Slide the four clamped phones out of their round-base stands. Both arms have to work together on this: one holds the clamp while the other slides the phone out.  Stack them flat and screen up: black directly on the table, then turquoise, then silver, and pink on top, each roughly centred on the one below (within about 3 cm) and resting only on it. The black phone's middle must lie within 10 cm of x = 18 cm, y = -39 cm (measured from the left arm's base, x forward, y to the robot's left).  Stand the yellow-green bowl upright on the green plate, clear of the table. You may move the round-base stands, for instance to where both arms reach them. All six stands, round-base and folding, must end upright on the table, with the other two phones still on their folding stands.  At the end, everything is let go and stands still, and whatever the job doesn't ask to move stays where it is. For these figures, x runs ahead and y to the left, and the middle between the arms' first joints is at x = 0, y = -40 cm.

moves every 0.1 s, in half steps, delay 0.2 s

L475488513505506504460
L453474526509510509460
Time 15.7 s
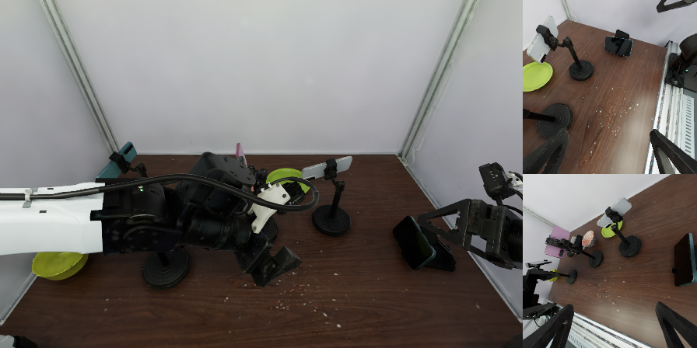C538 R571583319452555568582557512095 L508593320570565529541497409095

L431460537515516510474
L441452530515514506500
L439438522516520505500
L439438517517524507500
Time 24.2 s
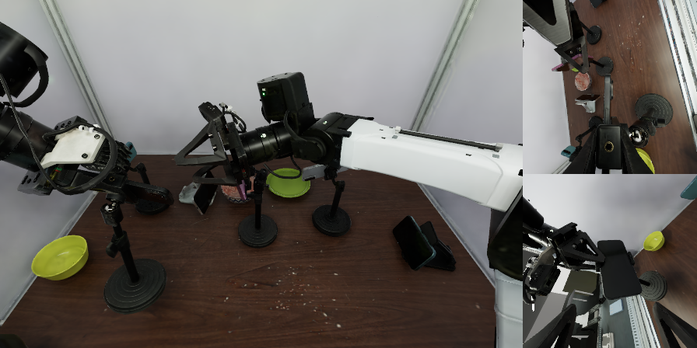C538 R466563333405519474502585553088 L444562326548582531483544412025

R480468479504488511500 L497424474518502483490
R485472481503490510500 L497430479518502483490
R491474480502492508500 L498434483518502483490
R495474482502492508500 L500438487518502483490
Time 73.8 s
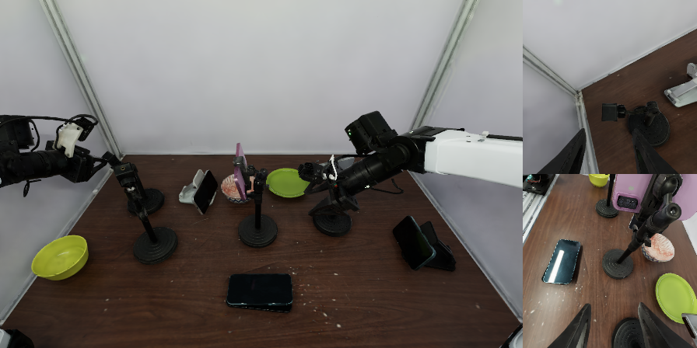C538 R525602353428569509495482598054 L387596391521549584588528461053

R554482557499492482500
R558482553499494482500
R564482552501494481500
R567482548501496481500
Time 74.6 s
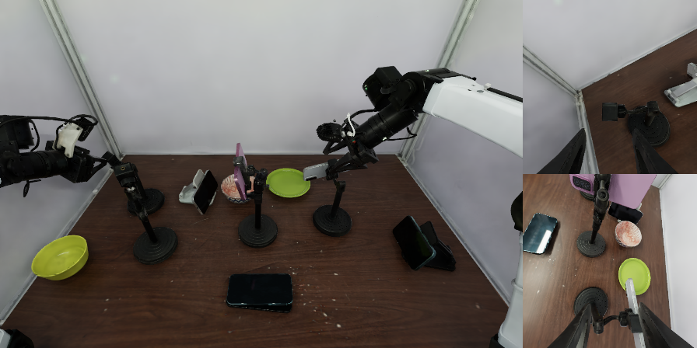C538 R539589375437576514487471595054 L387596391521549584588528462053

R546522523497496486500
R536532519494496489500
R532534526494498489500
R532536526495500491500
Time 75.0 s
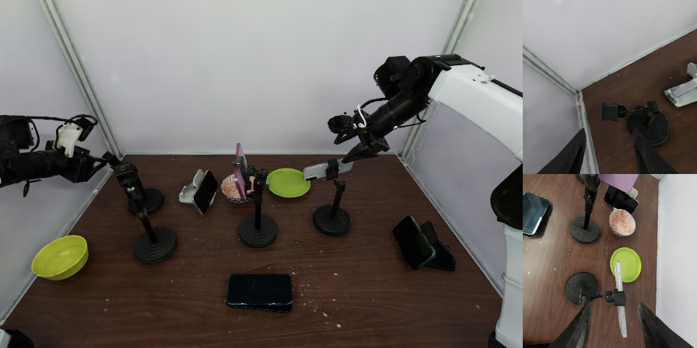C538 R547587381441579517482467593054 L387596391521549584588528462053

R530530522496500493500
R526526518496500493500
R524520519497502495500
R522522520495502496500
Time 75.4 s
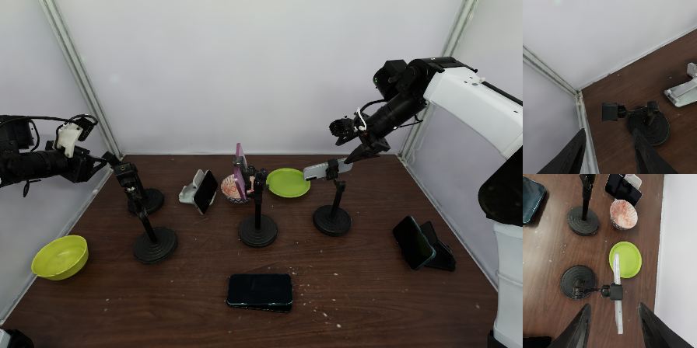C538 R550590384444581516479467592054 L387596391521549584588528462053

R523524517495502496500
R523524517495502496500
R519522510494502497500
R515518508494504497500
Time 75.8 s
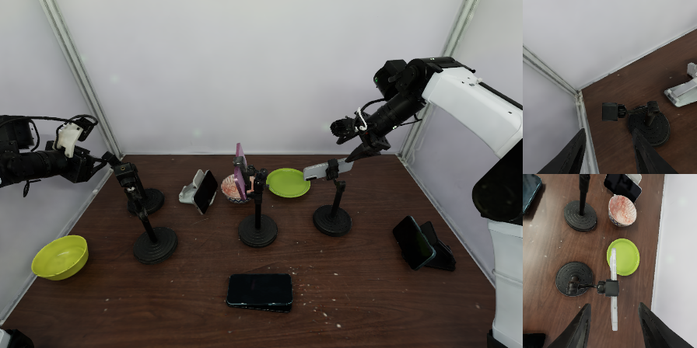C538 R551591386445582517478466591054 L387596391521549584588528462053

R514516504492504498500
R514516504492504498500
R513514502493504499500
R513516502493504499500
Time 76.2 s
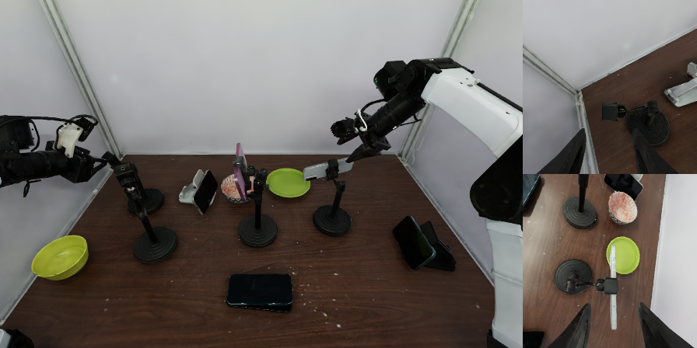C538 R552592387446582517477466591054 L387596391521549584588528462053

R513516502493504499500
R509514500493502499500
R504510498
hold
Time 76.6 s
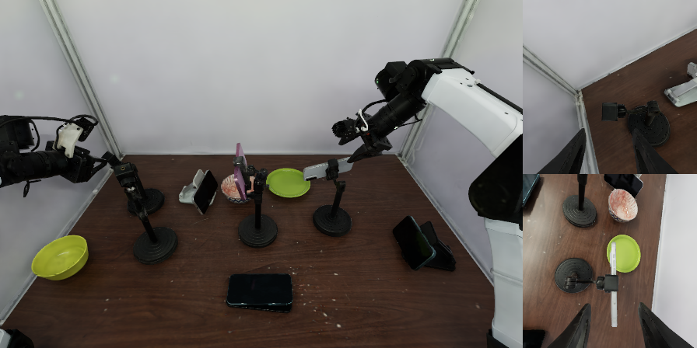C538 R553593388446583516478467592054 L387596391521549584588528462053

R497492499
R498490501
R498490501
R497494499
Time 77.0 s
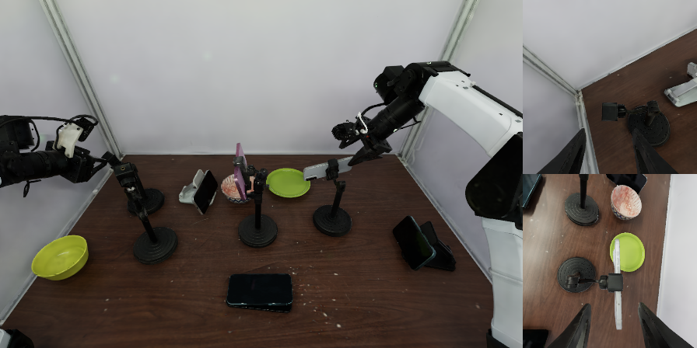C538 R554595387447583515478470593054 L387596391521549584588528462053

R497496499
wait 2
R485512501499502503500 L515472494495502496500
R472526504499504503500 L531448490492506489500
R464534506498504505500 L541428487489508483500
R457536510501504506500 L554404487489510479500
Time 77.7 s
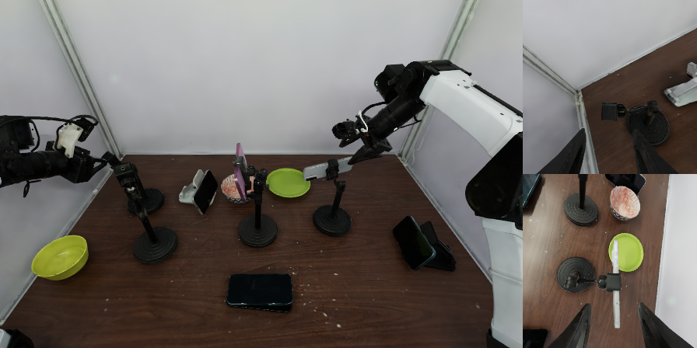C538 R554595388447583515479470593054 L387597390522551583588527461053

R451526515507504505500 L568398479487512475500
R454524516507504505500 L576408472484512475500
R466508514509504504500 L584414466481512474534
R479496511509504504500 L587420464478512473535
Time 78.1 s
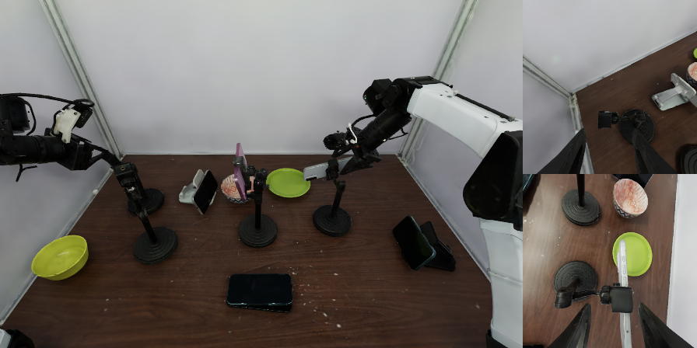C538 R549604388447584512479473594054 L392587391528553580588518456053

R489490508508504502500 L585426463479512475522
R491488505505504502500 L590432460478512473500
R492488502505502502500 L592444459476512472500
R492488502 L593452461476512472500
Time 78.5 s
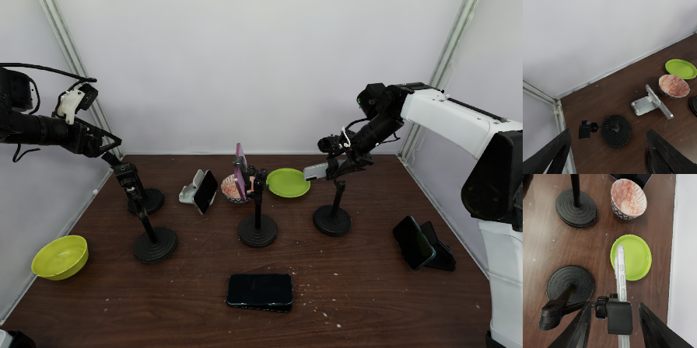C538 R547606389446583514480472594054 L403577389539555574586507450087

R493488499 L596460459477514474500
R495486498 L597470461477514474500
R497486499 L594480460476512477500
R500490500 L594482460476512477500
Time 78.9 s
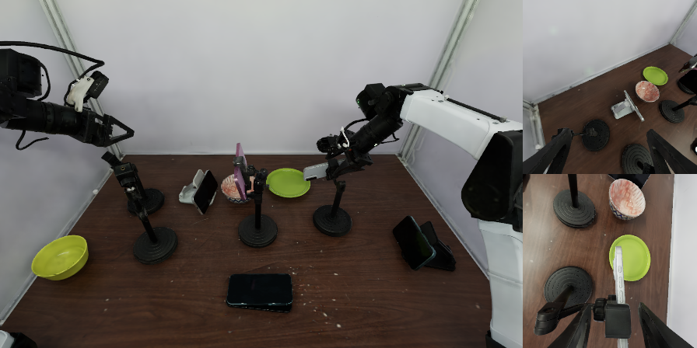C538 R546606390445583514481471594054 L416571385549556566583494444087

L594480460478512476500
L591478462479512477500
R502506499497500499460 L594478463479512477500
R502504499497500499460 L595476462479512477500
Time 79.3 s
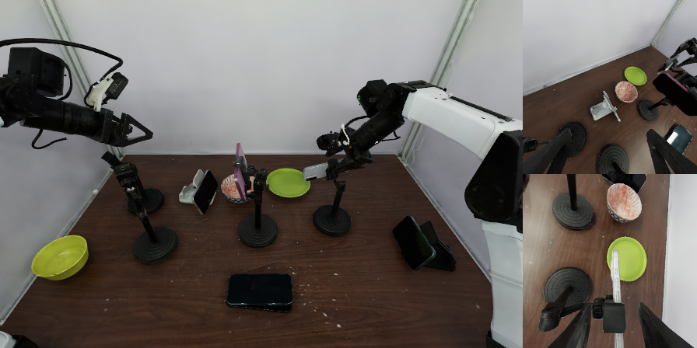C538 R546603390445582516481469593054 L430572380559557557577481439087

R502504499497500499461 L591476462480512479500
R502504499497500499478 L593474461480512479500
R502504499497500499478 L593470461480512479500
R502504499497500499478 L589468463481512478500
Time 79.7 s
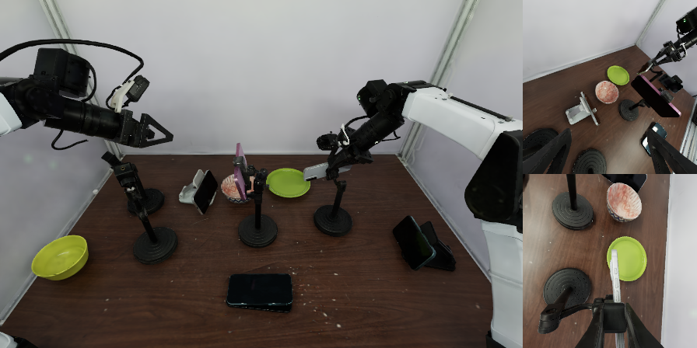C538 R546603390445582516481469593023 L443572376567557547571469436087

L591464462481514478500
R502504499 L591460462481514478500
L588456466483514477500
R500478496 L592452464483514477500
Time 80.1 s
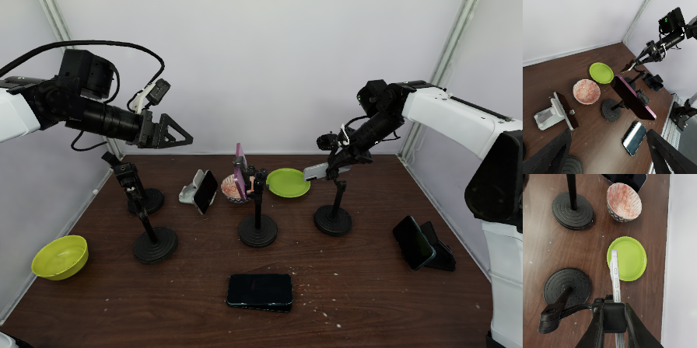C538 R546603390445582516481469593022 L456572370575556537563457436087

R499452494 L591450462482516476500
R497434490 L589448463483514477500
R490420469503500505490 L587444459482516476500
R484416445505500509490 L584438457482516476500
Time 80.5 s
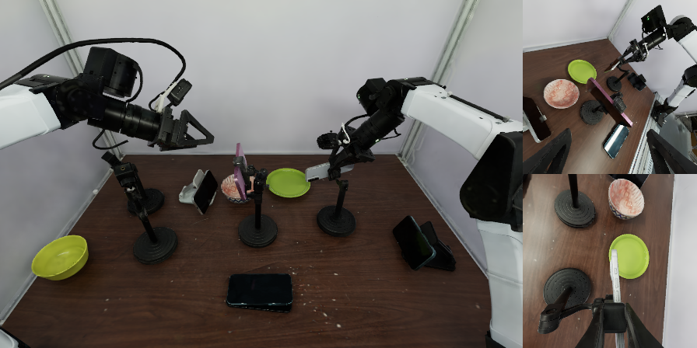C538 R547602389448584515481472594022 L469569366581552526555446436087

R481418428504500507490 L582436458482516476500
R477400412507500510490 L580436454481518474500
R475382409511500512490 L578438451479518475500
R477384412514500513490 L574442451479518475500
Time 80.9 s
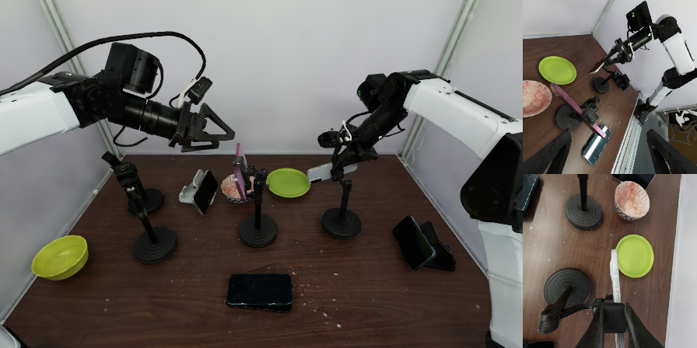C538 R547599384450586511480476595022 L481566361587546515545436437087

R479396411512500514490 L572444447479518475500
R482414412508502511490 L570444444479520475500
R483426414506502511490 L567446443479520475500
R480426413507502510490 L568456440479520475500
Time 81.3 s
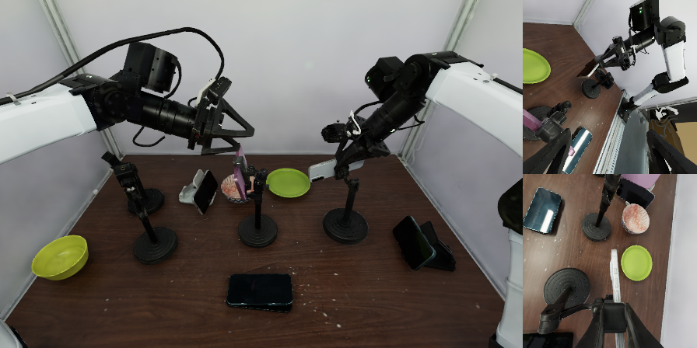C538 R544587371449585513479473594022 L492562354592539503533426442087

R482426412508502511490 L565462440479520475500
R482426412508502511490 L562474439479520477500
R485428410508502511490 L560492442477518478500
R485430410508502511490 L555500447478518480500
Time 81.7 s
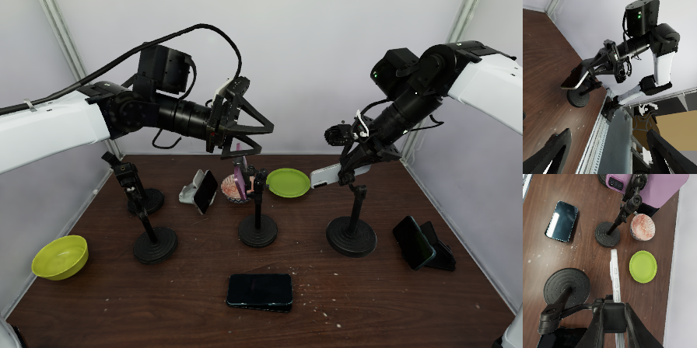C538 R542581358450586513479474594022 L502558347596528492520418446087

R484438413506502511490 L553508451479518482500
R486440412506504511490 L550512457481518481500
R485442415504504511490 L547516461483516482500
R488448420504504511490 L542518464484514484500
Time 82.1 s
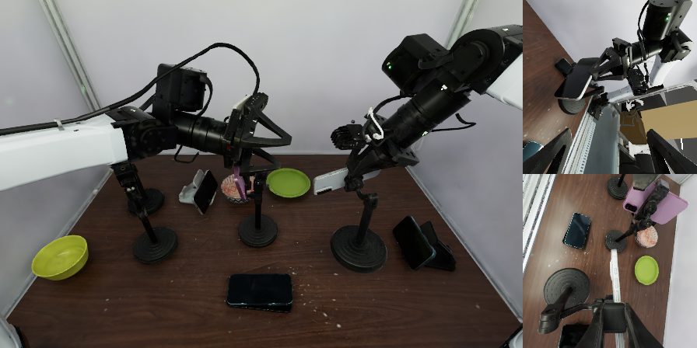C538 R541573345450585514478472593022 L509561340596519481509411454087

R491456441504504511490 L533508473490512485500
R492462452506504511490 L525502475491510487500
R491466462506504511490 L521500475493510488500
R488468466506504511490 L517504473493510490500
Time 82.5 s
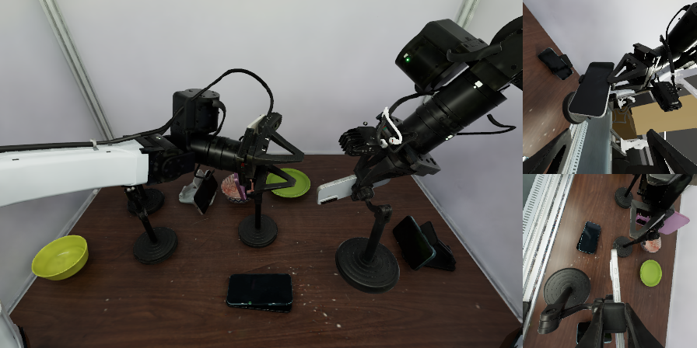C538 R540568333449585513478472594022 L515567336596512474501408461087

R487468468506504511490 L517508473493508492500
R490468473507504512490 L517508477494508494500
R490470478507504512490 L515506481495506496500
R490470482508502514490 L515502481495506496500
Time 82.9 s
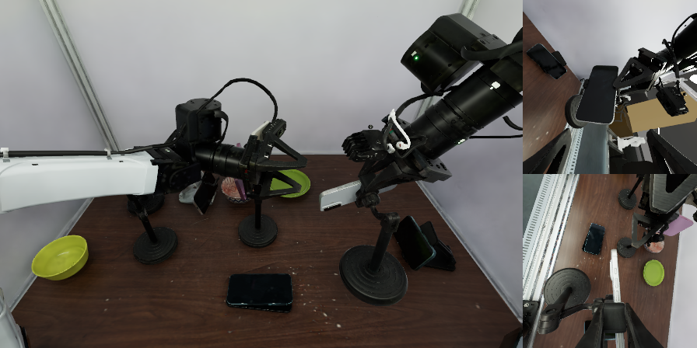C538 R539566327450586513478473594022 L517569334595507471496407463087

R489470483508502514490 L513506482494504497500
R489470483507502512490 L512508480495504498500
R487472484507502512490 L513508482495504498500
R488474491507500512490 L512504484496504500500
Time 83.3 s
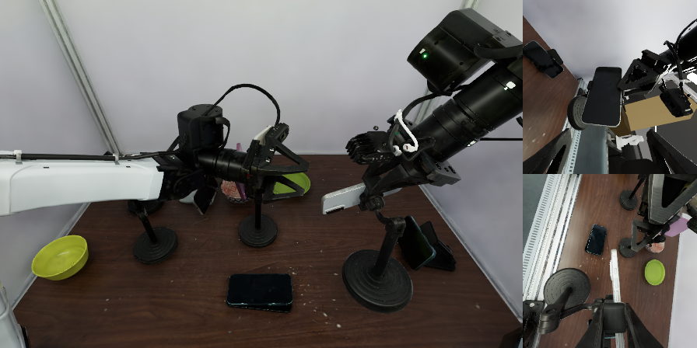C538 R540565324451586514479473594022 L518570333595505469493407465087

R489472497508502514490 L509500488
R489470501510502515490 L508500489
R489470501511502517490 L508498489
R488470502511500517490 L508498489
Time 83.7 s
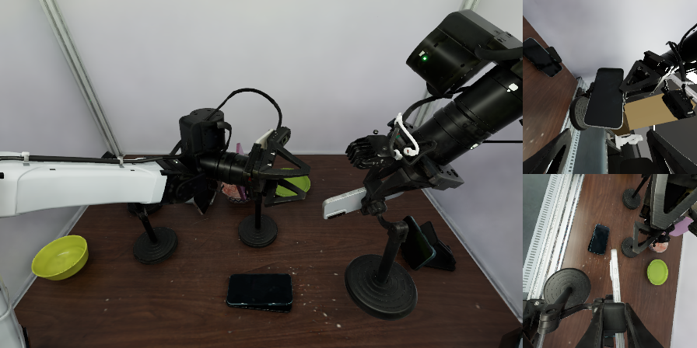C538 R540565322452587513479474594022 L518571332595504468493406465087

R487470500510500518490 L509498491
R484474504509500516490 L506498494
R481482506507498512490
R480490509503498510490 L500498504
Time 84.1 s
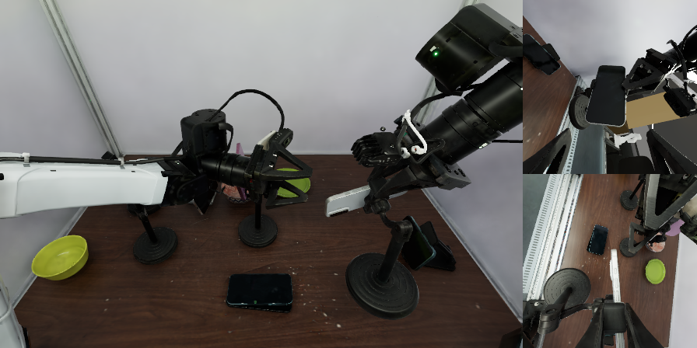C538 R540563322450585515480472594022 L519571330594504467492406467087

R481496508502498508490 L500496504
R487498505 L500496504
R493500504 L500496504
L499496503
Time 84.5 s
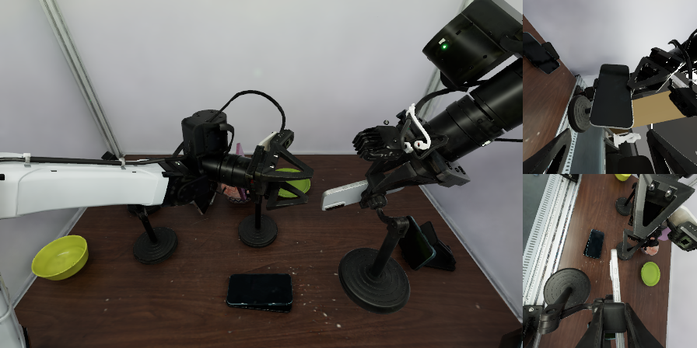C538 R539562322447583517482469593022 L519572330594504467493406467087

L499496503
hold
hold
hold
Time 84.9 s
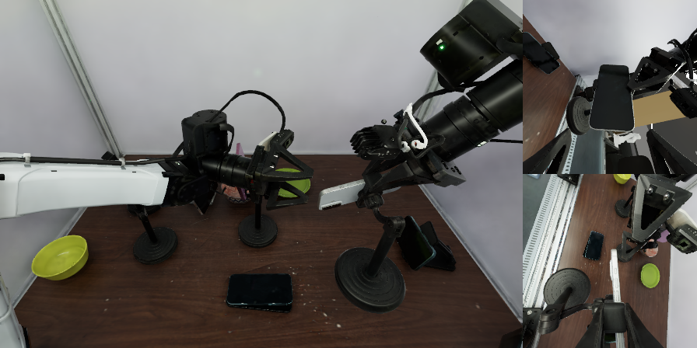C538 R538562323446582517482469593022 L519572330594504467493406467087

L528496489502500492500
L557494478504500486500
L555494479504500486500
L566490475503500489500
L569478481502496492500
L558474485503496494500
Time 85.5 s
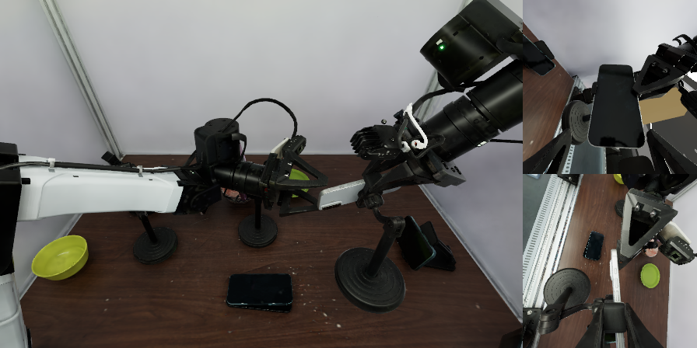C538 R538562322446582517482469593022 L526574327594502465490406467087

L538484486
L514496497
L504498507
L502498508
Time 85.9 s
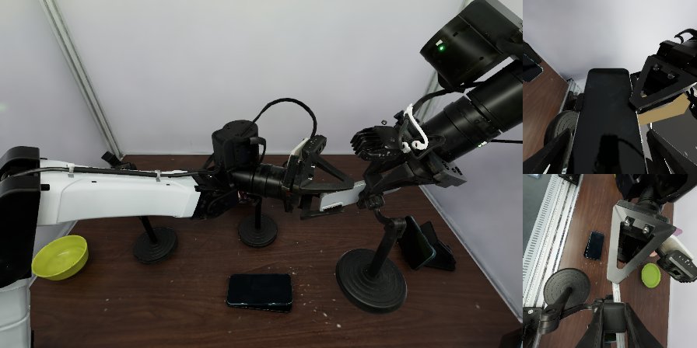C538 R538562322446582517482469593022 L534571323594499465486407465087

L502498508
L502498508
L501498506
L500500504
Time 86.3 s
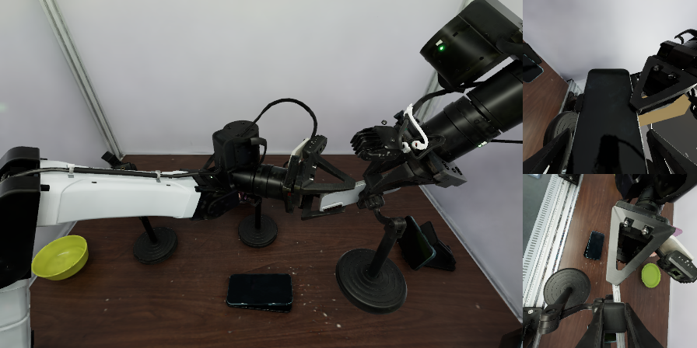C538 R538562322446582517482469593022 L534571324594499466487407465087

L500502504
L499504503
hold
hold
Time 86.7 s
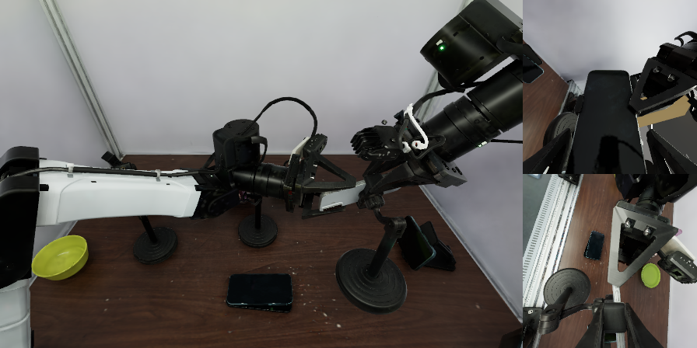C538 R538562322446582517482469593022 L534571324594499466487407465087

L499500503500500500460
L499500503500500500460
L499500503500500500460
L500498500502500499460
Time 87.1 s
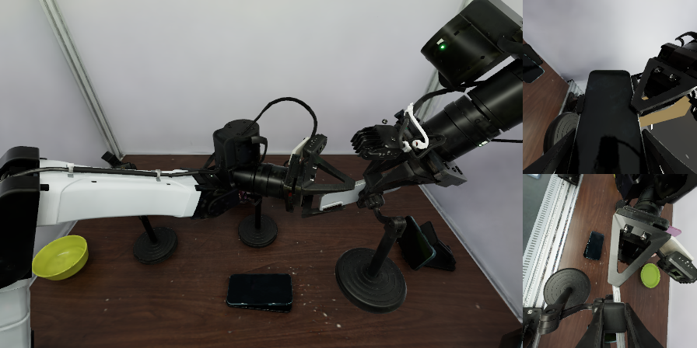C538 R538561322446582517482469593022 L534571324594500467487407466072

L500498500502500499460
L500498500502500499460
L473496488498498508490
L446492477494496519490
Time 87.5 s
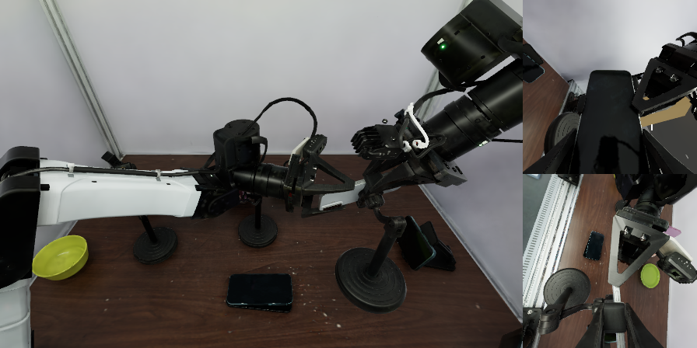C538 R538561322446582517482469593022 L534571324594500467488407466071

L419494469493494520490
R504504500 L398498460493496520490
R517508502501504490490 L389506460494500515490
R536510508503512485490 L383514461496506509490
R551516511503516480490 L409516467497510506490
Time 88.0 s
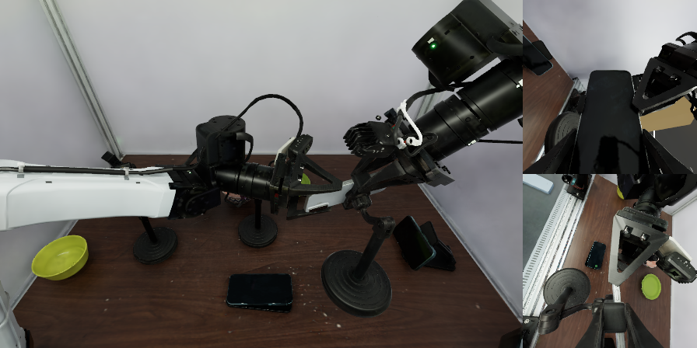C538 R532560321438578511477469592022 L526569322596505473496406467071

R558518510502518478490 L415518464497512506490
R556518506502518478490 L424518464496512505490
R552516504500518479490 L419518460497512504490
R548514501499516482490 L432514462496512505490
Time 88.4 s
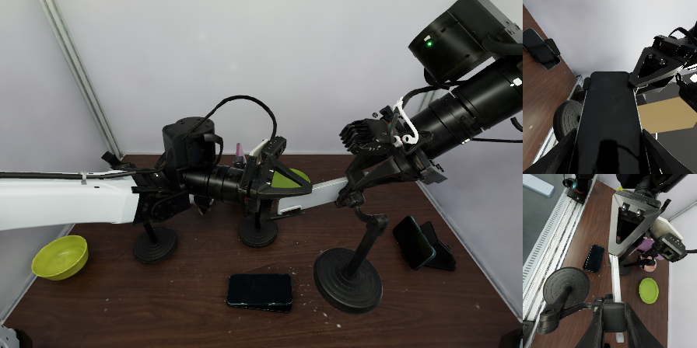C538 R531560322437577512477467591023 L515570321597507475498406467071

R540510499499512485490 L441510464497514504490
R529508495499508489490 L449508464498514501490
R494502485496496500490 L457498462503512496490
R473502488493490508490 L459486463505510493490
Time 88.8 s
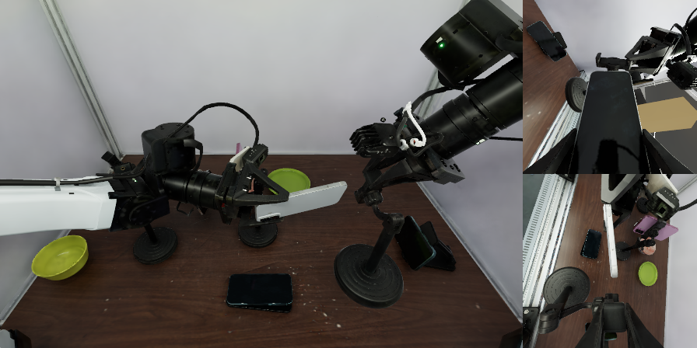C538 R540561324448583520483467593022 L507573320596510474501404470071

R467502493493490508490 L463476465507510492490
R467502493493490508490 L464474467509508491490
R470502496495492507490 L465478469509508491490
R478502501497494506490 L465484469508508493490
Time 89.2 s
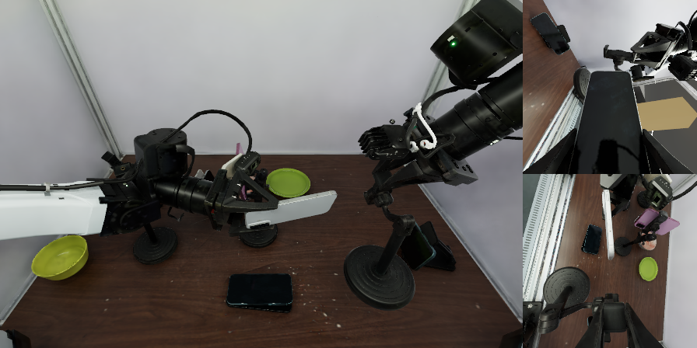C538 R541561323449584520483468593022 L503575318596510473502404472071

R485498506 L470486471508508493490
R492498507 L477484474508508493490
R497500504 L481484474507510492490
L484486475507510492490
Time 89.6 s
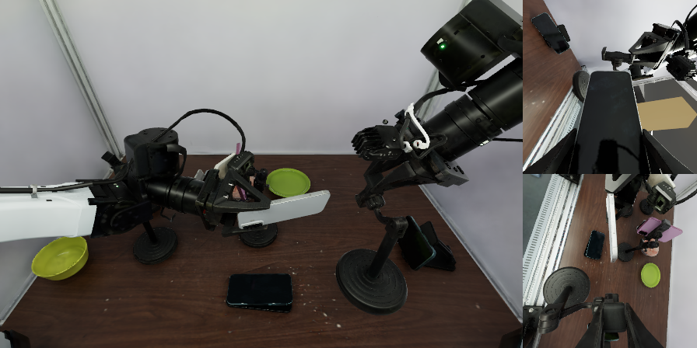C538 R538561322446583516481469593022 L501574317596510473502404472071

L484486475508508493490
L487486475508508493490
L488484477510506493490
L491484484508506493490
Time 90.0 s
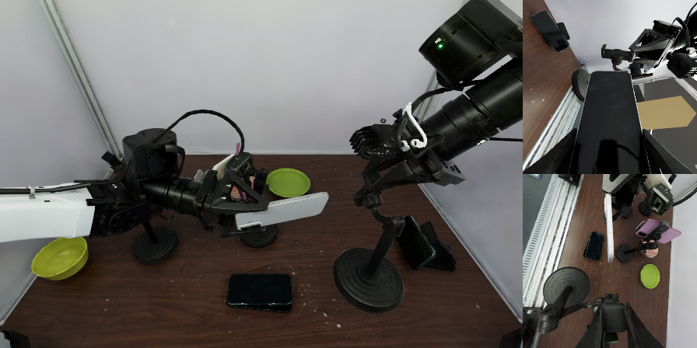C538 R538561323446582516481469593022 L500575317595510472502404473071

L497490490506504494490
L503496496
L503500501
hold
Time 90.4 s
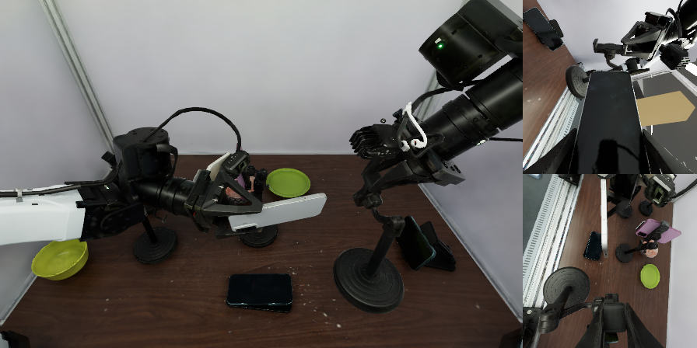C538 R538561323446582516481469593022 L498572314595508469498405470071

L503504501
L503506501
L503506501
L502506504
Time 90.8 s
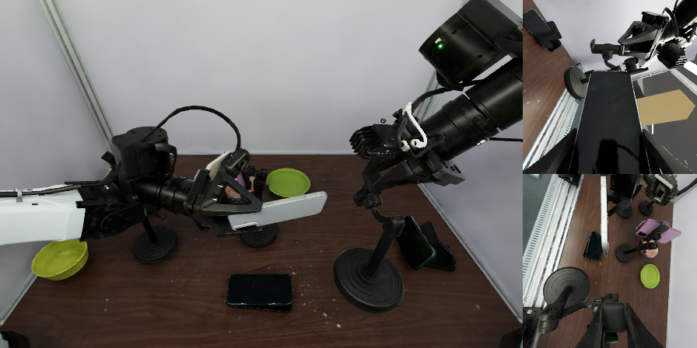C538 R538561323446582516481469593022 L498572314595508469497405468071

L502504504
L502504504
L501504502
R513514525500506500490 L499530503513498502490
R526528547500510500490 L499558503527498504490
R526530552500510500490 L497562504530498504490
R529530562503508501490 L498572505537498505490
R524526565506506503490 L497578506541498508490
R517524557505504504490 L496570505536498508490
